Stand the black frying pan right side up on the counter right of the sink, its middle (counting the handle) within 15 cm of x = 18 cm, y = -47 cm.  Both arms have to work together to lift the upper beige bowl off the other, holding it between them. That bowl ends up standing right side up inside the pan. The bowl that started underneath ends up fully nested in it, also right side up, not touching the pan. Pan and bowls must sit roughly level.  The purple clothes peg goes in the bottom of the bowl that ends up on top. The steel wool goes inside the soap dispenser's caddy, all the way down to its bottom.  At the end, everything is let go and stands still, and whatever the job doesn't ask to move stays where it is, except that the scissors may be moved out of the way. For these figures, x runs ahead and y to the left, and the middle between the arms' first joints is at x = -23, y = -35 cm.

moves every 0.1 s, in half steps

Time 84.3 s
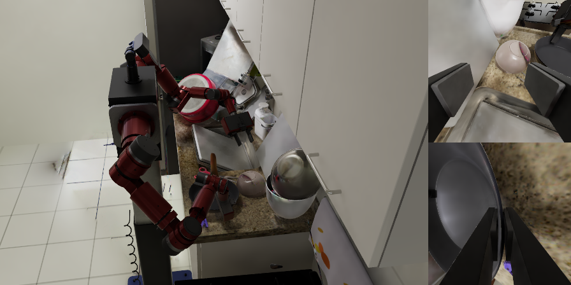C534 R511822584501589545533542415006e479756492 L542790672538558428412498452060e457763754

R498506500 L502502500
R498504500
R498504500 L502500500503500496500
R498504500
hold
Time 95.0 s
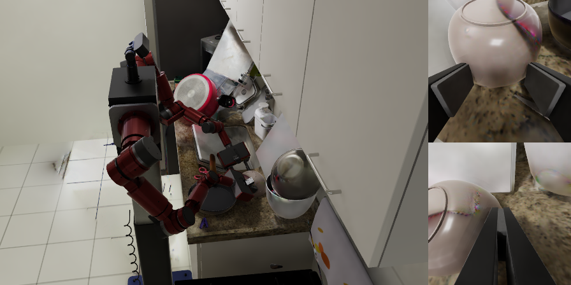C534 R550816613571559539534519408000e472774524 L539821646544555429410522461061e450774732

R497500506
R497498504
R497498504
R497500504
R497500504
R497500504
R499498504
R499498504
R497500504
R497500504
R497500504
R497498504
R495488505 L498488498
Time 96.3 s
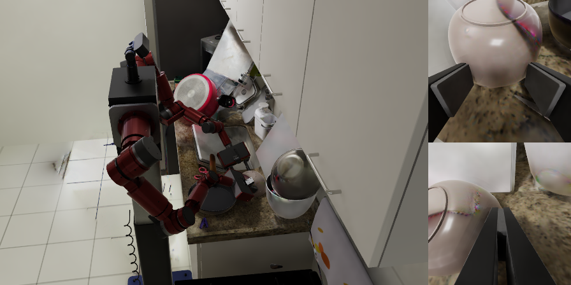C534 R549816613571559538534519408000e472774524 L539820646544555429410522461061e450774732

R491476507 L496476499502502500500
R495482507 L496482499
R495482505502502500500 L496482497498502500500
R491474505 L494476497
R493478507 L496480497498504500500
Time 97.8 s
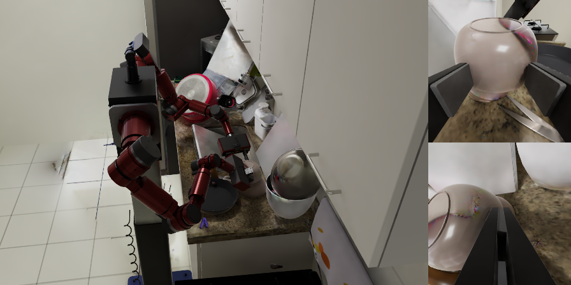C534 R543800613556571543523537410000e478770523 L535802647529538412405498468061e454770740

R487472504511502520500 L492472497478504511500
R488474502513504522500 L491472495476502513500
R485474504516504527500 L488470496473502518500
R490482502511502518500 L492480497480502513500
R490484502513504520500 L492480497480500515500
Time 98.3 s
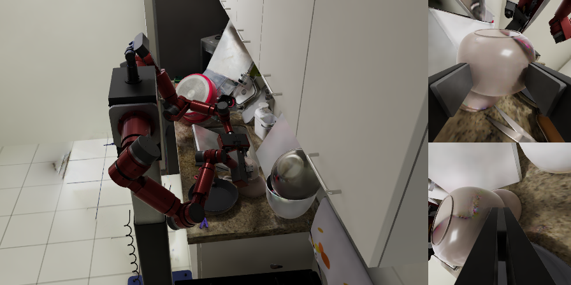C534 R540795613543576549511550414000e481768523 L532796647524522405406479471061e453770738

R484484500518506531500 L488476496474500522500
R484484500519506533500 L489478494476498527500
R486488500519508533500 L489480494478498527500
R486492498517508535500 L487484492484498528500
R484492498517508535500 L489486492487498530500
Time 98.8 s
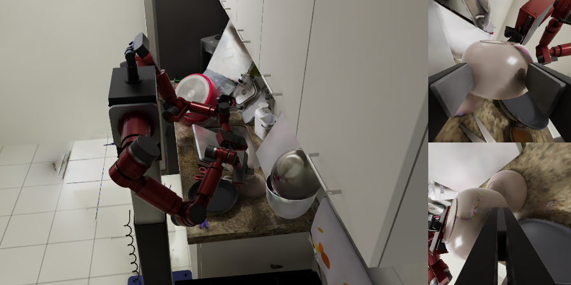C534 R536792612522577560487563423000e483767521 L530791646523510403416451476061e452771737

R486494498519510533500e491510503 L487490492491502531500
R486498496519510533500e489512504 L487490490493502531500
R482500497517510535500 L491490491496502530500
R484500498517510533500 L491492491498502530500
R492498501511506518500 L495494493499502518500
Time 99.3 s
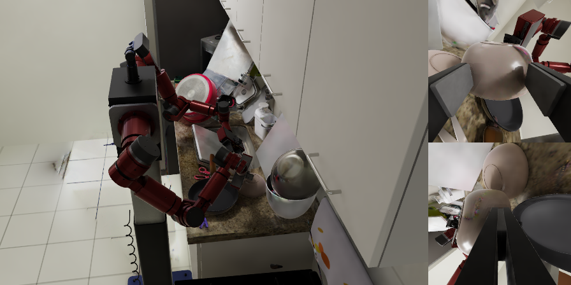C534 R532792610506571570462566436000e481769521 L528790645519511402433429479061e453770739

R492500499508506517500 L495496493500502516500
R488502498511508524500 L493496493499500522500
R492502499511508522500 L493494493499500518500
R492502499509508520500 L495496493498502516500
R490500499509506520500 L495496493497502518500
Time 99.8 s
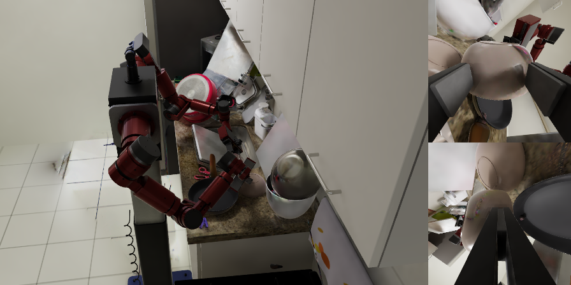C534 R530792609499566575447563444000e479770521 L526789644516513402445419480061e454769740

R490502499510506518500 L497496493499500518500
R494502499506506515500 L497496493500502514500
R494502499506506513500 L497496493500502512500
R494500501506506513500 L499496494498500512500
R492500501504504513500 L497496493499500510500
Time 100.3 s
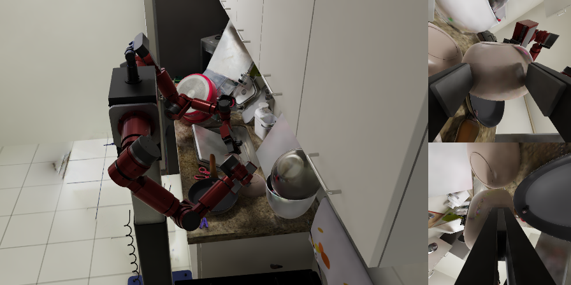C534 R528793609494560580434558452000e478771520 L526789643514515402458411480061e456768740

R494500499504504511500 L497496493499500510500
R496500501504504511500 L497496495499502510500
R494500501504504511500 L499496496501502510500
R496500501503502507500 L499496496
R496502501503502507500 L499498496499500506500
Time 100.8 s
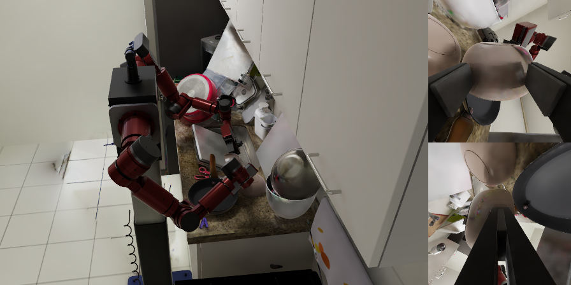C534 R527793608492557582428553456000e477772520 L525789643512516402465408480061e457767740

R496500499505504509500 L499498494499500508500
R494500499504504511500 L497496493499500510500
R494500499504504511500 L497496493499500510500
R496500501504504511500 L499496496499500510500
R494502501504506511500 L499496496499500510500
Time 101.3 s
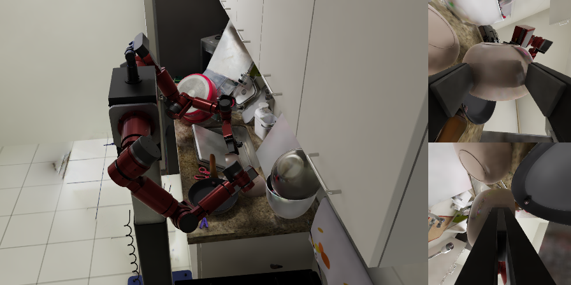C534 R526793608490553584421548461000e475773519 L525789642511517402473406481061e457766740

R496500499503504509500 L497498493501500508500
R496500499 L499498496
L499496496
L499496496
L498498498
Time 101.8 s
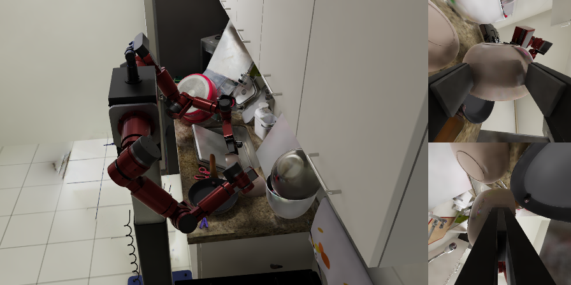C534 R526793607490552585420546462000e475773519 L525789642511518402476405480061e458766741

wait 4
L500498498
L500498498
L501496496
L498496498
L498498498
hold
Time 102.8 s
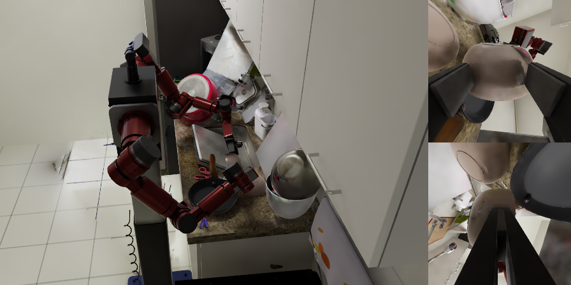C534 R526793607490552585420546462000e474773519 L525789642511518402476405480061e458766741

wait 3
R494500499506508515500 L497498493498500514500
R488502496510514530500 L496498489498500528500
R487502494511516534500 L496496489500500530500
R487500494511516534500 L496494489500498528500
R487502494509516534500 L496496489500498528500
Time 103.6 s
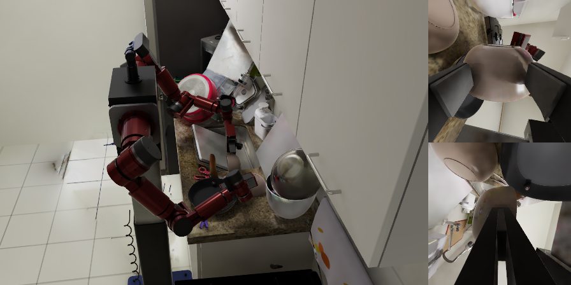C534 R523793606489542590406525477000e470776518 L524789640508520402500402480061e460764741

R487502494507518533500 L496496487500498528500
R487500492507518533500 L496496487500496528500
R485500492507516533500 L494496487500494528500
R487498492505516533500 L494496487502494529500
R487498492505518535500 L494496487502496529500
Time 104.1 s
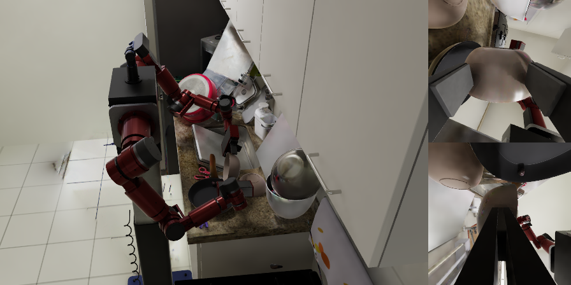C534 R520793604493533594400494494000e463779516 L523789638507523403528406480061e462762742

R487498492505518535500 L494496487502496527500
R487500492503516533500 L496496487502494527500
R487500492501516533500 L494498487502494527500
R487498492501516535500 L494498487502494527500
R487498490501516535500 L494498487504494527500
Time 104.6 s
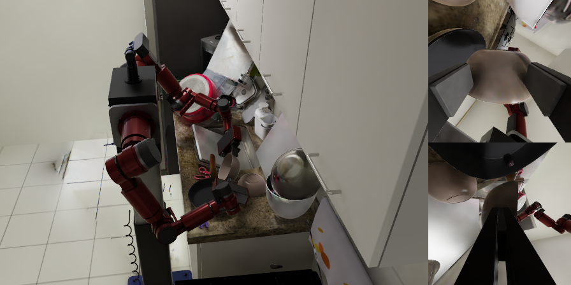C534 R518792601498530595408462510000e456781513 L521789636506527404553417480061e463760743

R489498490501516535500 L494498487504492527500
R489500490501514535500 L492498487504492527500
R489500490499514534500e482506501 L490500486504492529500e499504496
R489500490497512536500e488504502 L490502486504490529500e493510495
R491498491497510536500 L488504488504488529500
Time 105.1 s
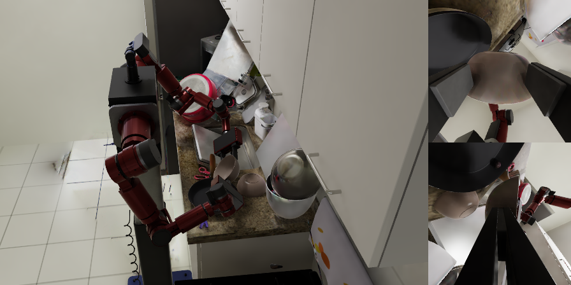C534 R515792598501531595428434522000e452782512 L519790633507533406575436483061e464759744

R494500489495508536500 L484506487504486529500
R494502489493506535500 L484506487504484529500e489512504
R494504489491504535500 L479510489504484529500e482522501
R496506487489502535500 L478512487502482531500
R499504494493500519500 L485508492502490516500
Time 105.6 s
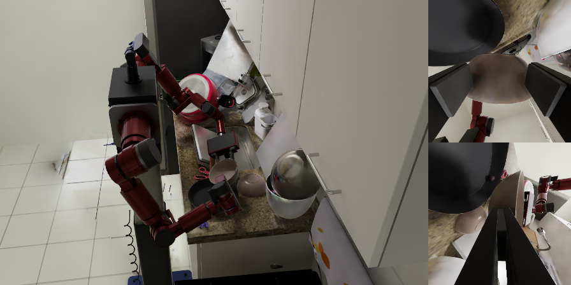C534 R514793594494538592454417531000e456781510 L515792630512538408591458494061e462761746

R499504496494500513500 L485510494500492512500
R495510493491500523500 L483514493501486520500e467538489
R497510495491498521500 L481516493501486520500e458548482
R501510494491498517500 L479514489497486518500
R499510496491498519500 L479518491499486518500
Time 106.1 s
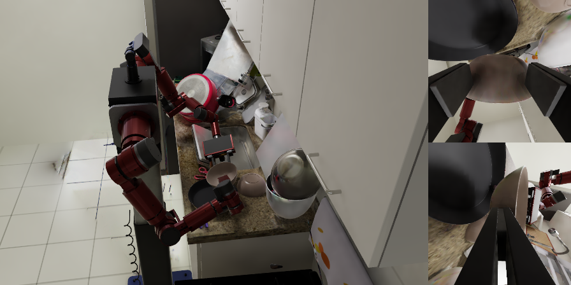C534 R513796593486544589469413538000e461779510 L511796629516541410596474506061e455768744

R497512495489496519500 L477520491499486518500e452546473
R498510498492496513500 L483514493498490514500e449548464
R500510498492498511500 L483512491496490514500
R496514497490496513500 L481516491498488514500
R496514499490494513500 L479520491498488514500e445538462
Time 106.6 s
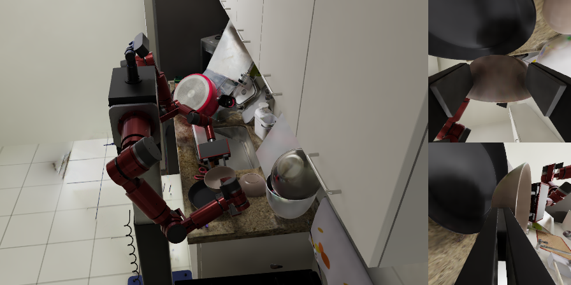C534 R512799592478549584479413545000e466777511 L507800628520543412598485515061e446776739

R498514500492496513500 L479520491498488514500e438538454
R498510500495498509500 L485512492497490510500
R496512499493496507500 L485514494497492508500
R496516499491494507500 L483518493499490510500
R496516501493494509500 L481520493498490512500e447520460
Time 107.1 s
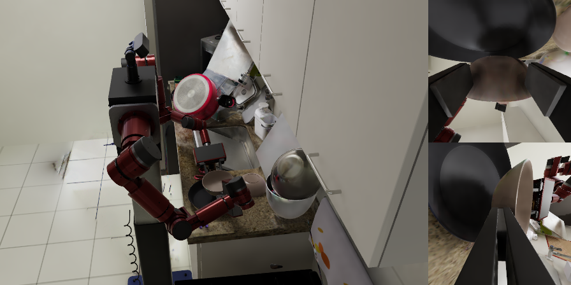C534 R511803591470553579485415551000e470775512 L503805626525544414597494525061e434783731

R496516501493496509500 L483520493496492512500e446518456
R496516501495494505500 L483518491495490507500
R496518501498492502500 L483520493497490504500
R496518501498492502500 L481518493499492504500
R494518501500492500500 L483518493500492502500e452508469
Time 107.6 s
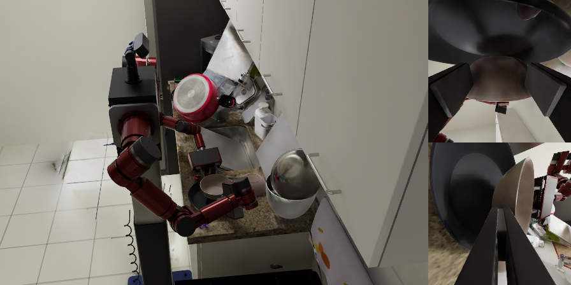C534 R510809591462555575485417553000e474773515 L498811625530544415594500533061e421787723

R494520501500492500500 L483520493500490500500e446506466
R496514501 L487514494498492502500
R496514501500494500500 L486516496498494502500
R494520501502492500500 L484520496500494500500
R495512503 L488514496
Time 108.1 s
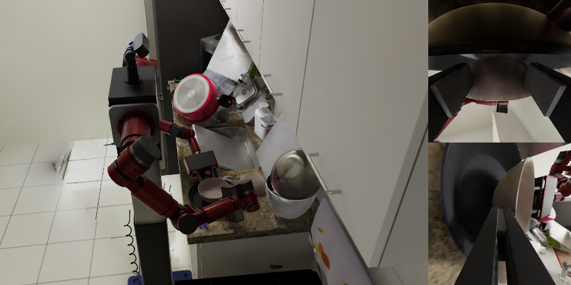C534 R509813591458554573482417552000e476772517 L495815624535544417592500539061e412788718

R505502493 L494504501e484500485
R511498481 L497500506e486500488
R513492478 L497490510
R511488477 L494486513
R508490485 L497492510
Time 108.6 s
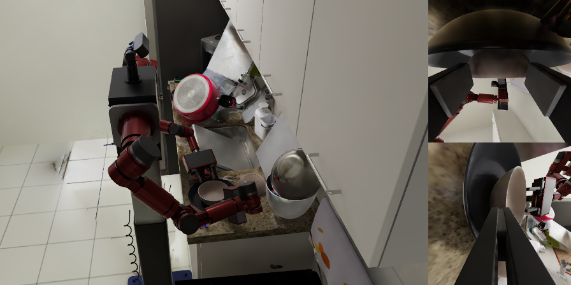C534 R511812586457554572482416552000e477771516 L494814626535544417592500539061e409788717

R507486491 L497488508
R505478491 L497478508
R508474489 L497476508
R508474489 L497476510
R508474489 L497476510e490498488
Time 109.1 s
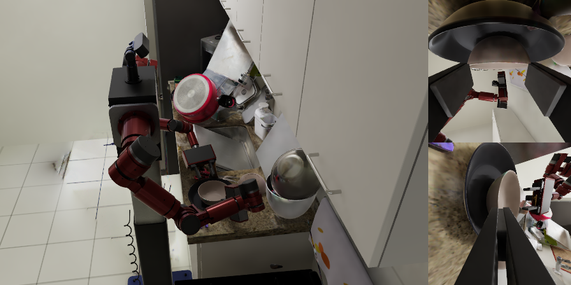C534 R512806584457554572482416552000e478770514 L493809628535544417592500539061e408788718

R508476489 L497476510e488498486
R505484493 L497484504
R502494498 L500496500
hold
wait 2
R506498503500488486500 L507496509506506489500
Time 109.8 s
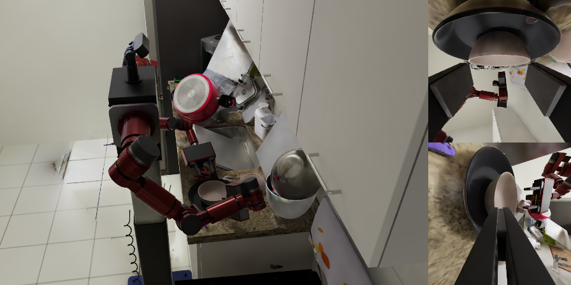C534 R513803583457554573482416552000e479769513 L492806629535544417592500539061e407788716

R510496503502478474500 L513494518514514476500
R508496503500486484500 L510496514511510483500
R507496505501486482500 L512496514509510483500
R511496506502478472500 L515494518514516474500
R513494508502476470500 L519494523517516470500
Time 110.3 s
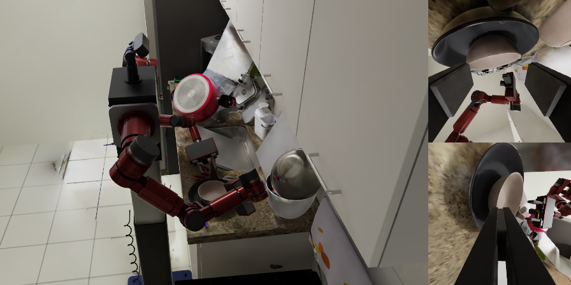C534 R516802584458564565452424544000e483766515 L496804634534546418593474525061e415788725

R513494508502476470500 L519494523516516472500e526498526
R506496503500486484500 L510498514510510485500e513498508
R506496503500486484500 L512494512509510483500
R511496506502478474500 L515492518512516473500
R507498505502486484500 L510496514509510483500
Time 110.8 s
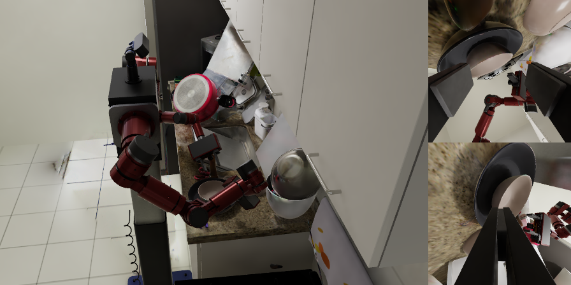C534 R518801585461571559431435533000e486764517 L500803638534548419588454510061e421787731

R507496505502486484500 L510498514511508483500e511498510
R511496506502478474500 L513494518514514476500e518496517
R507496505501486482500 L510496512508510485500
R507496505501486482500 L512496514511510483500
R511496506502478474500 L515494518514514474500
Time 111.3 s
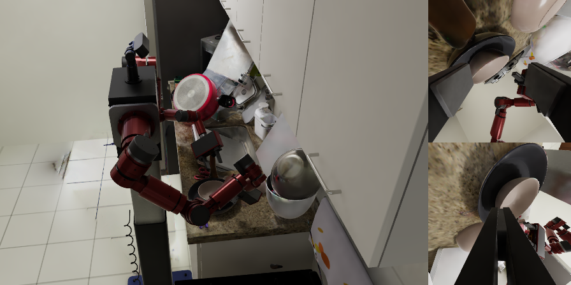C534 R521800586467577554416450520000e487763518 L502801642534550420579438495061e425786735

R508496503500486484500 L512496514509508483500
R508496503500486484500 L510498514511510483500
R511496506502478474500 L513494518514516474500e516494515
R505498505503486482500 L510496514509510483500e506498503
R506498503503486482500 L512496514508508485500
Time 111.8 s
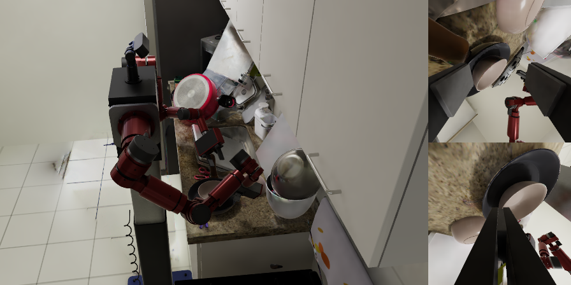C534 R523800587473582551406466505000e487762518 L505800645535551422565427482061e428784740

R512496504502478474500 L515494518514514476500
R508496503500486484500 L510496514508510485500
R508496503500486484500 L510496514509510483500
R511496506502478474500e495506505 L515496518514514474500e512494512
R513496506502476470500e493508505 L519496523516516472500e514492512
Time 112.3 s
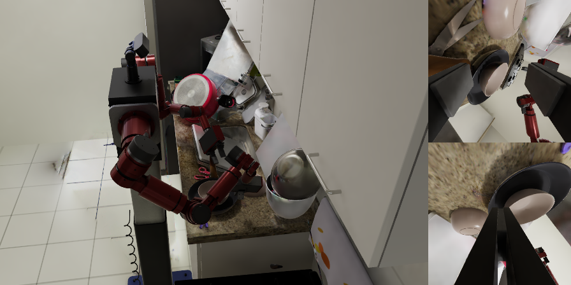C534 R526799588482586548402485490000e487762518 L508799649536552423548419468061e432782745

R511494508502476470500 L519492521516518472500
R511496508502476470500 L519496519517518470500
R511496506502476470500 L522502515517518470500
R511498506500476472500 L523510511518518472500e519488507
R513502508498476471500 L523512507518520474500e516492498
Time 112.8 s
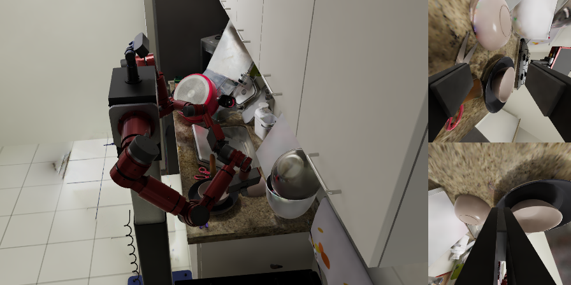C534 R529797591497588547408516465000e486763517 L514800654537554425515417447061e438778750

R513506510494476471500 L522512501514518476500
R511510510492476471500 L522514501514518476500
R512514512490476470500 L520518501515518478500
R512520514488478472500 L524516502516518476500e518494490
R512520514488478472500 L522516499516518476500e513498484
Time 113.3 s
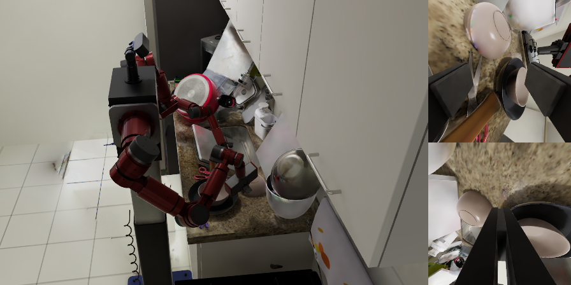C534 R533800593511591541423534446000e485763518 L520803654537556426488424436061e443775750

R512520514488476470500 L521516497513518478500
R510520514486476472500 L523516497515518478500
R510520514486478472500 L522516499516518476500e515496484
R512518516488478470500 L522516499516518476500e507500479
R510520514486478472500 L521516497513518478500
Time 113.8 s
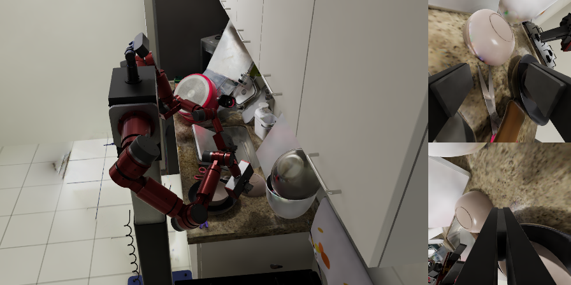C534 R537805598530589534451545425000e484765518 L526808653537559428458441431061e447773747

R510520514486478472500 L523514497513518478500
R512520516488478472500 L522518501515518478500e511496483
R512522514488478472500 L522516499516518476500e507500477
R512522512486478472500 L521514495513518478500
R510522512486478472500 L521516497515518478500
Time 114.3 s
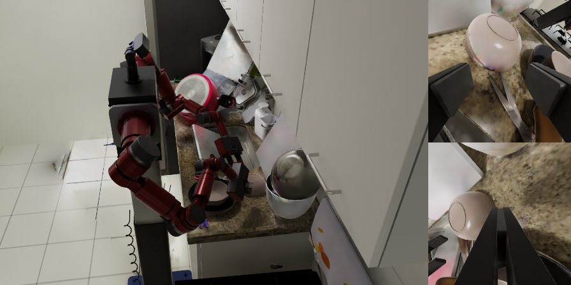C534 R541810602548582532481545413000e482766518 L531813653537561430435463434061e452771745

R510520514486476472500e482514501 L522516499516518476500e509498481
R512520512487480476500e484514502 L517516496513516480500e500504476
R510520512491484480500 L509514491508512485500
R511518510492486483500 L507514493508512485500
R505512505495492491500 L505508497505506493500
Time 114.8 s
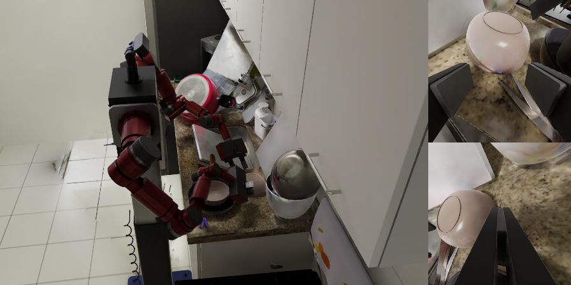C534 R544814605558574534504539408000e479769518 L535817652538561431422481440061e453770741

R506510503495494491500 L503506496505504495500e491510478
R511510506496492489500 L503508496505506493500e489512476
R509512505495492491500 L501508492503504494500
R509510505495494491500 L503506494503504494500
R507510505495494491500 L503506496503506494500
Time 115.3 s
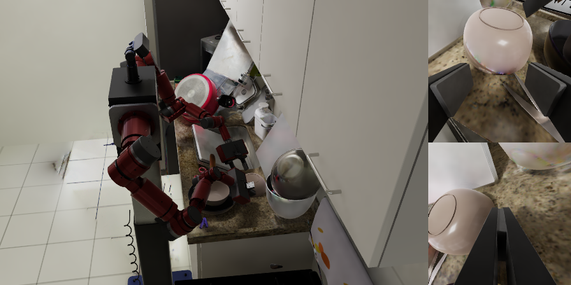C534 R547817607562570535513534407000e479769519 L536818651539562432419488443061e452772738

R505508505497494493500 L502506498505504495500
R506506503497496495500 L502504498503502496500e492508483
R506506501497496493500 L501504496503504496500e490508482
R505506505499496494500 L501504494
R504508503497496495500 L501504496503502496500
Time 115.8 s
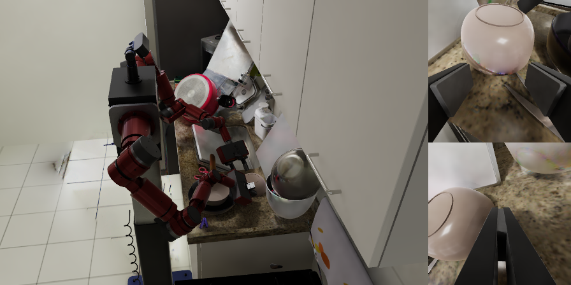C534 R548818608565567536519531407000e478769519 L536819650539562432417493445061e452772735

R504506503497496495500 L500504498
R504504503 L500506498500504498500
R504504503499498496500 L500504498503504496500
R504504503 L502502500e495504491
R502504502498498498500
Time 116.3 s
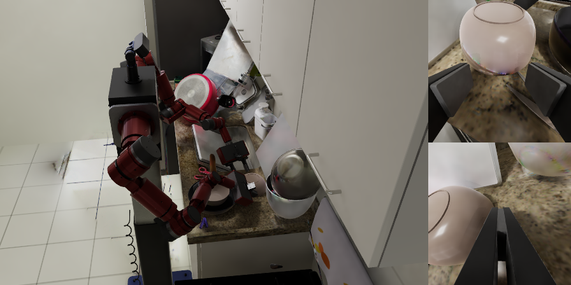C534 R549819608566566536522529407000e478769520 L537820650539562433416496447061e452772735

R502504502498496498500 L501502496500502498500
R504504503 L500504498
R504502501499498496500 L500502498502502498500
R504502503 L500502498
R502506502498498498500 L502502498501502496500
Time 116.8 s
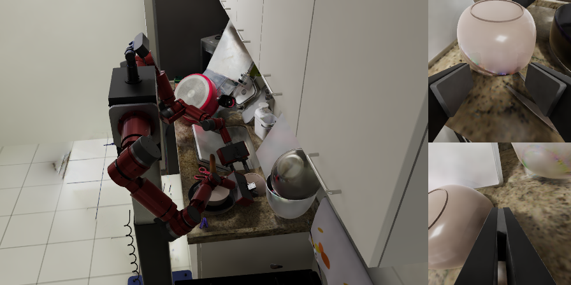C534 R550820609567564537525527407000e478770520 L537821649540562433415498448061e452772734

R502504502 L502502498
R502502502498498498500 L500504500502502498500
R504502503499496496500
R504502503 L500502498e496504489
Le494504489
